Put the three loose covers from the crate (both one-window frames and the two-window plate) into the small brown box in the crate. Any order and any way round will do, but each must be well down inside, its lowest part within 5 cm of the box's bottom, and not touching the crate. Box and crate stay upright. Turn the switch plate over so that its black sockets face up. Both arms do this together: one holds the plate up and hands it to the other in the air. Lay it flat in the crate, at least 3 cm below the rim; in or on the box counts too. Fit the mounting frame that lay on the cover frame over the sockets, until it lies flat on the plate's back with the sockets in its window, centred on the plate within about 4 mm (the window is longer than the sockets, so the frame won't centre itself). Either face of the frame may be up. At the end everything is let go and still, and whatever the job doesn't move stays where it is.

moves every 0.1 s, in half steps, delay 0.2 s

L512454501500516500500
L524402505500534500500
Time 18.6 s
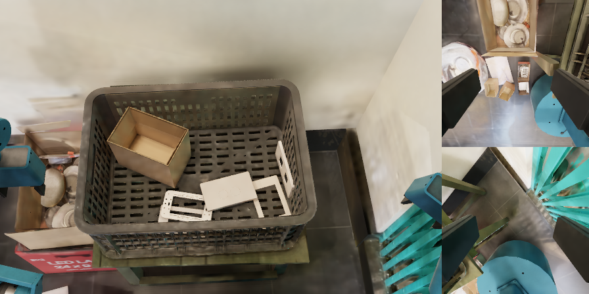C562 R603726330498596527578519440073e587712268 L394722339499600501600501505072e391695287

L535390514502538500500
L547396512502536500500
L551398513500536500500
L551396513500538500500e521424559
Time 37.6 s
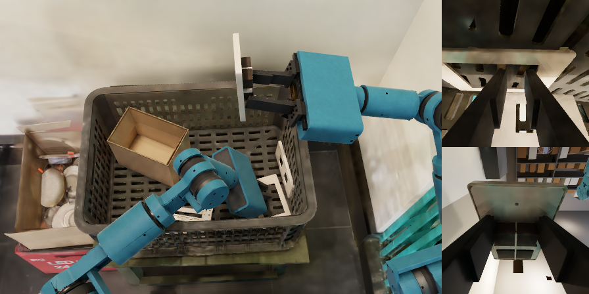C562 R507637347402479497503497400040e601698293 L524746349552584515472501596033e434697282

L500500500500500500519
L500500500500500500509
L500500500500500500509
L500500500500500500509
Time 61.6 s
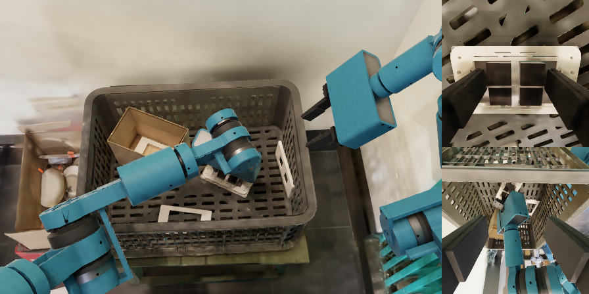C562 R538683355445584497505499400054e595677313 L504745360506599512590500456059e440668304

hold
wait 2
L498486500
L500472500
L500452502
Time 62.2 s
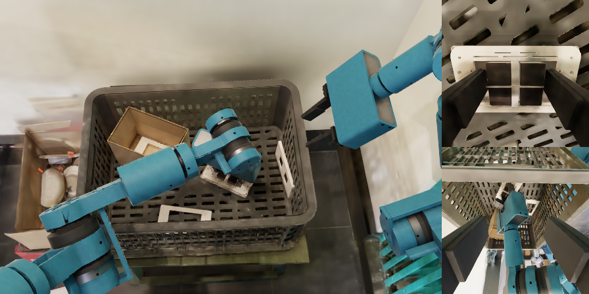C562 R538683355445584497505499400054e595677313 L504744360506599512590500456057e439668305

L500434500e504492502
L475434475488490503500e500494502
L453442444474482507500
L445442441472482509500
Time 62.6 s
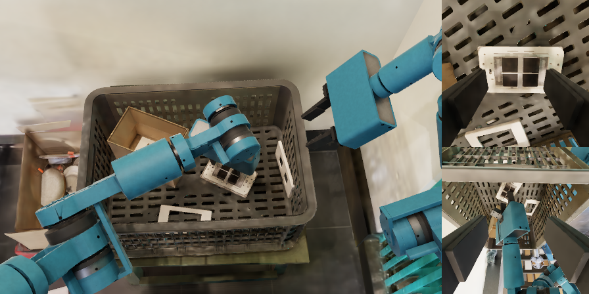C562 R538683355445584497505499400054e595677313 L500733357504600508591499459057e438666306

L445442443472480509500
L445442443472480507500
L443442441470480508500
L445442441470480508490e467480518
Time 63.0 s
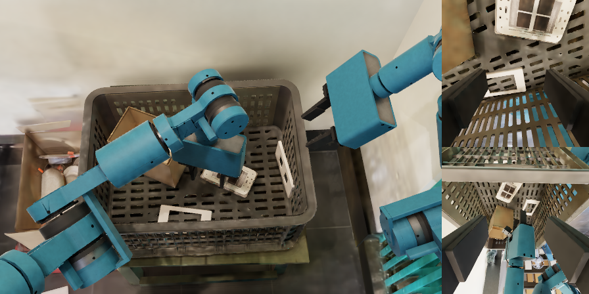C562 R538683355445584497505499400054e595677313 L488719343498599484596498474057e435663308

L445442441472480507490e457482520
L465468472486490505500
L494494498
hold
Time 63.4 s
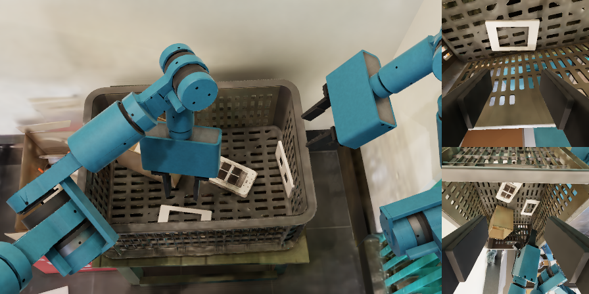C562 R538683355445584497505499400054e595677313 L477709333496594466599500487048e429661311

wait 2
L504540502e496514496
L508630502498498500500e493542484
L498692498e491562474
L488658491e491552476
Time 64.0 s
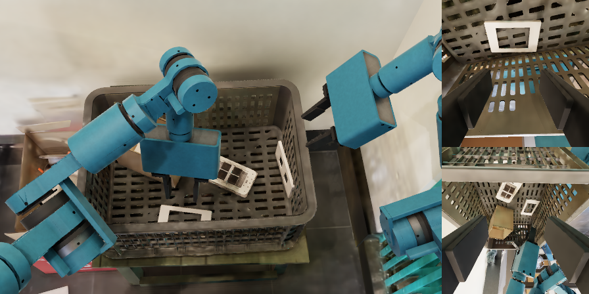C562 R538683355445584497505499400054e595677313 L480721333497594466599498487048e429664310

L488566491e495524490
L496510498
hold
hold
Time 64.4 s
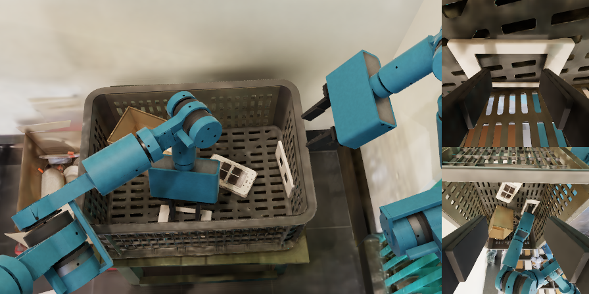C562 R538683355445584497505499400054e595677313 L478742332496593465599499488048e428671306

hold
L496512502
L492524502
L494514500
L498514498
L500520500
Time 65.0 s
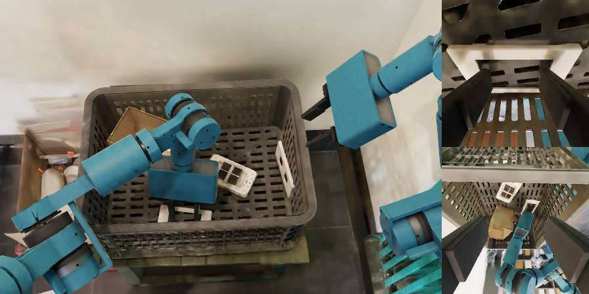C562 R538683355445584497505499400054e595677313 L477744332496594465599499487048e428672306

L500512500502500500519
L500502500502500500519e502510492
L500502498500500500507e506508494
L500502498498500500506
